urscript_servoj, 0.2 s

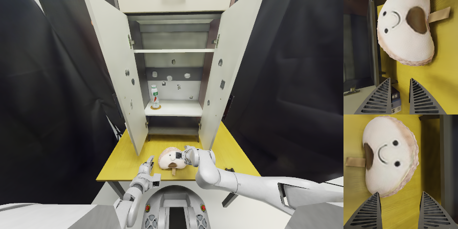R joints -48 -39 -75 -129 -66 -79 61, 322 -73 125, 60 6 -80, 80 -4 60, 94. L joints 89 53 52 -128 57 56 -1, 284 165 117, 88 -8 -47, -46 8 -88, 41. Base. Camera -110 27 755, 84 0 -54, 0 -100 -1
servoj([-0.8455, -0.6759, -1.3057, -2.2497, -1.1483, -1.3802, 1.0573]) # right
rq_move(55) # right
servoj([1.5602, 0.9229, 0.9151, -2.2374, 0.9882, 0.9715, -0.0207]) # left
rq_move(167) # left
set_base([0.000, 0.000, 0.0000])

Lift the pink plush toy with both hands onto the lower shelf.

servoj([-0.9856, -0.6979, -1.3276, -2.2535, -1.2154, -1.3658, 0.8422]) # right
rq_move(71) # right
servoj([1.5447, 0.8842, 0.9425, -2.1596, 1.0069, 0.9612, -0.0065]) # left
